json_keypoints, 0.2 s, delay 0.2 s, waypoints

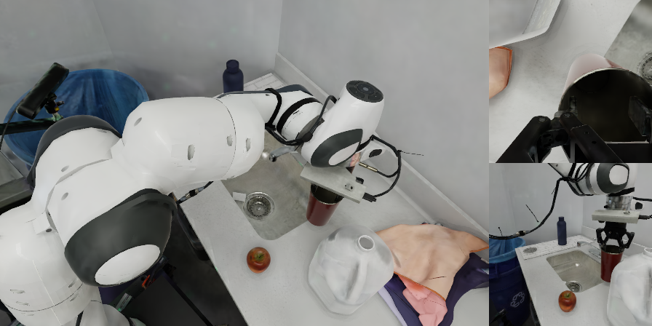R 595 -155 153, 0 1 -100, -25 97 1, 56. Camera 119 -313 874, 44 42 -79, 69 -72 0
{"arm": {"points": [595.5, -155.2, 273.5, 604.8, -191.2, 153.3, 585.9, -117.9, 153.7]}}

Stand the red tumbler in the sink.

{"arm": {"points": [598.7, -81.2, 273.1, 628.1, -126.0, 153.0, 569.2, -35.9, 153.2]}}
